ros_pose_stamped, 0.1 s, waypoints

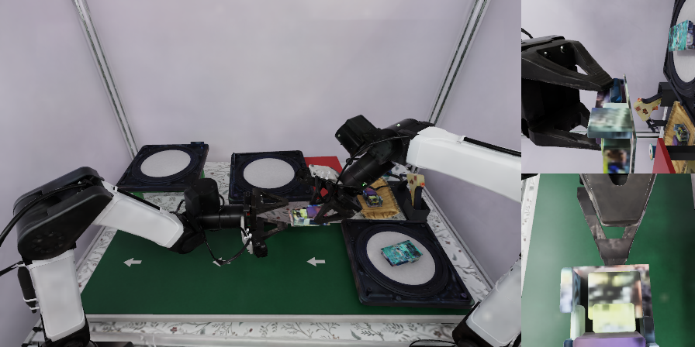R 240 -114 224, -4 63 -77, 100 4 -2, 49. L 238 -35 213, 5 -100 0, -1 0 -100, 70. Camera -200 -4 667, 80 3 -60, 2 -100 -2
right_pose: {position: {x: 0.2397, y: -0.1142, z: 0.2240}, orientation: {x: -0.653, y: -0.678, z: -0.228, w: 0.249}}
right_gripper: {position: 0.0490}
left_pose: {position: {x: 0.2385, y: -0.0351, z: 0.2126}, orientation: {x: -0.020, y: 0.705, z: -0.708, w: 0.016}}
left_gripper: {position: 0.0695}

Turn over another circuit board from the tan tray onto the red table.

right_pose: {position: {x: 0.2407, y: -0.1145, z: 0.2240}, orientation: {x: -0.656, y: -0.676, z: -0.230, w: 0.243}}
right_gripper: {position: 0.0421}
left_pose: {position: {x: 0.2361, y: -0.0515, z: 0.2100}, orientation: {x: -0.022, y: 0.709, z: -0.704, w: 0.011}}
left_gripper: {position: 0.0704}
